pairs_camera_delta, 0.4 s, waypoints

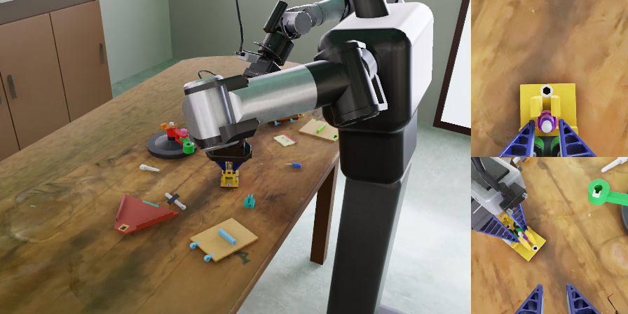R 26 -150 1448, -51 85 -11, -64 -30 71, 20. L -17 34 1410, 1 50 87, 100 3 -3, 21. Camera 788, 0 -86 -51

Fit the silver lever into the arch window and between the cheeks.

R: position x=+0 y=+0 z=+0 rotation rx=-0.2 ry=+0.1 rz=-0.4 | L: position x=+0 y=-11 z=-19 rotation rx=+0.7 ry=+0.6 rz=-0.1 grip=+1
